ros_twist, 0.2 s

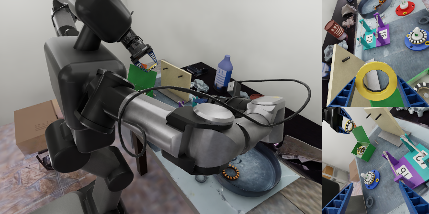R 354 -221 186, -2 91 -41, 70 -28 -66, 75. L 342 161 202, 23 -80 -55, -90 3 -43, 63. Camera -111 -650 659, 42 67 -62, 84 -54 0

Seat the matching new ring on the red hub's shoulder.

right_twist: {linear: {x: 0.007, y: 0.121, z: 0.067}, angular: {x: 0.47, y: 0.23, z: -0.06}}
right_gripper: {position: 0.076}
left_twist: {linear: {x: 0.021, y: -0.106, z: 0.065}, angular: {x: -0.57, y: -0.23, z: 0.09}}
left_gripper: {position: 0.053}
